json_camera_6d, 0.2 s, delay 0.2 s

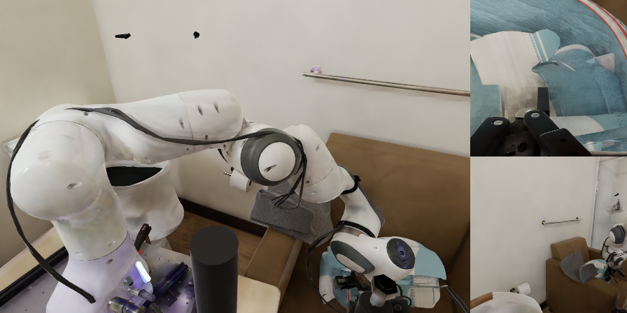R 375 431 882, -1 62 78, -100 1 -2, 62. Camera 571, 0 -85 -53
{"arm": {"position": [0.375, 0.431, 0.882], "rotation": [0.020, 0.784, -0.621, -1.000, 0.012, -0.017], "gripper": 0.062}}

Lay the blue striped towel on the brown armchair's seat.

{"arm": {"position": [0.374, 0.418, 0.870], "rotation": [0.022, 0.785, -0.619, -1.000, 0.009, -0.024], "gripper": 0.062}}
